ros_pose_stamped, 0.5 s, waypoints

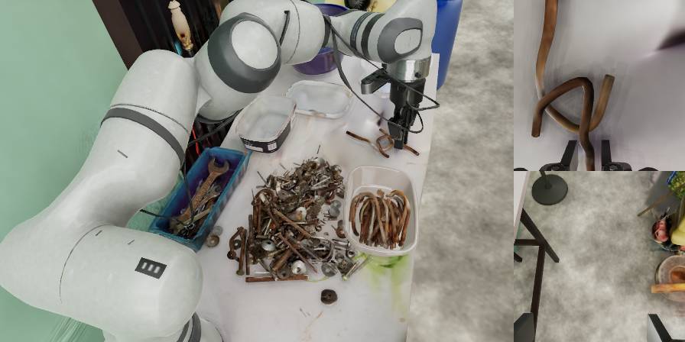R 349 -360 397, 48 -2 -88, 1 -100 3, 88. L 630 -14 18, -25 -3 -97, 92 -34 -22, 22. Camera -109 5 702, 60 34 -72, 33 -93 -16
right_pose: {position: {x: 0.3493, y: -0.3602, z: 0.3974}, orientation: {x: 0.968, y: 0.009, z: 0.250, w: 0.012}}
right_gripper: {position: 0.0882}
left_pose: {position: {x: 0.6298, y: -0.0140, z: 0.0176}, orientation: {x: -0.810, y: -0.573, z: 0.111, w: 0.058}}
left_gripper: {position: 0.0215}

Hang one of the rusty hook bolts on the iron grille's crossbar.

left_pose: {position: {x: 0.6306, y: -0.0144, z: 0.0192}, orientation: {x: -0.810, y: -0.573, z: 0.111, w: 0.058}}
left_gripper: {position: 0.0000}
